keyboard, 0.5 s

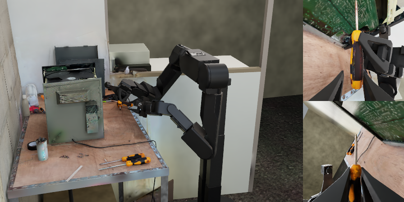R -161 643 1751, -4 18 -98, -54 83 17, 18. L -111 674 1770, -89 10 45, 15 -86 48, 32. Base. Camera 783, 0 34 94, 100 0 0

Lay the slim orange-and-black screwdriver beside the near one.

R> a1 f1 x18 L> r1 w1 x32
